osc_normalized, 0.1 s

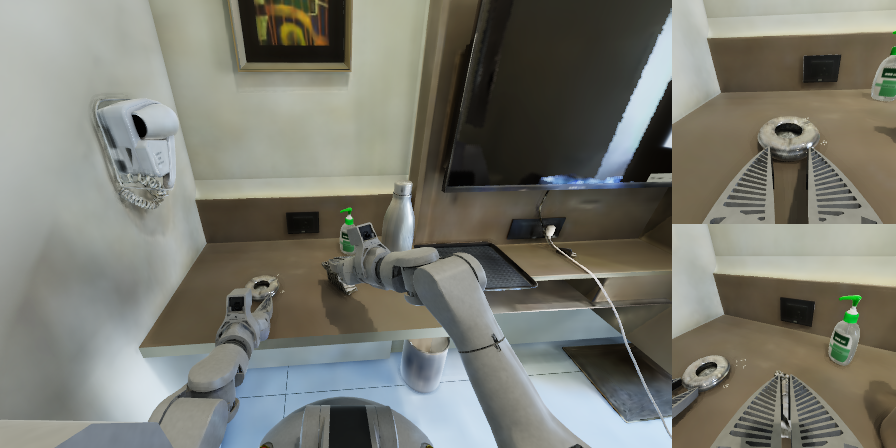R 377 34 113, 76 44 -47, 50 -87 -1, 8. L 324 245 20, 94 8 -34, 9 -100 -1, 45. Base. Camera -241 26 555, 89 1 -46, 0 -100 0

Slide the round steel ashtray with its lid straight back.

[0.000, 0.002, 0.031, 0.000, 0.000, 0.000, 1.00, 0.093, 0.008, -0.004, 0.000, 0.000, 0.000, 0.25, 0.000, 0.000, 0.000]
